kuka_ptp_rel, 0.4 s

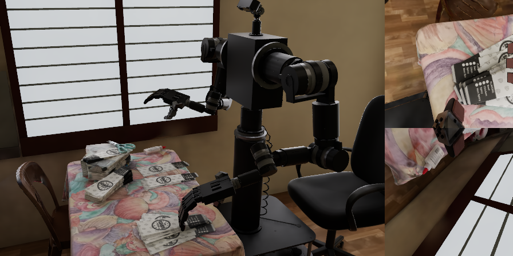R joints 95 -78 -132 -109 -90 86 63, 353 -473 239, 93 1 -38, 1 -100 0, 117, tips -37 84 168, 68 210 227, 65 238 202, 65 258 170. L joints 94 83 82 98 133 30 45, 401 411 76, 16 -82 -55, -72 -48 50, 117, tips -32 -92 163, 54 -217 211, 48 -243 186, 46 -261 153. Camera 947 1677 957, -32 -88 -34, -94 34 0

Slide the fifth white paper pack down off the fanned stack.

L: PTP_REL {A1 -0.10, A2 -0.52, A3 0.56, A4 -1.44, A5 -1.46, A6 -1.25, A7 1.16}
L: GRIP(116.9)
